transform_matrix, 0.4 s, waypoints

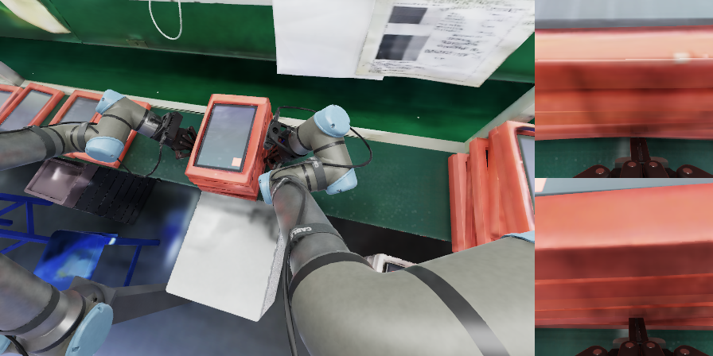R 591 -41 49, -3 61 -79, 100 3 -1, 0. L 579 198 42, 3 -61 -79, -100 -4 0, 0. Camera 274 -212 739, 34 21 -92, 25 -96 -12
right matrix: -0.022 0.999 -0.028 0.591 0.789 0.034 0.614 -0.041 0.615 -0.009 -0.789 0.049; gripper: 0.000
left matrix: 0.033 -0.999 0.029 0.579 -0.788 -0.044 -0.614 0.198 0.615 -0.002 -0.789 0.042; gripper: 0.000

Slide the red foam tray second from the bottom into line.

right matrix: -0.047 0.998 -0.037 0.594 0.787 0.060 0.615 -0.041 0.616 0.000 -0.788 0.043
left matrix: 0.054 -0.998 0.045 0.577 -0.791 -0.070 -0.608 0.195 0.610 -0.003 -0.793 0.039
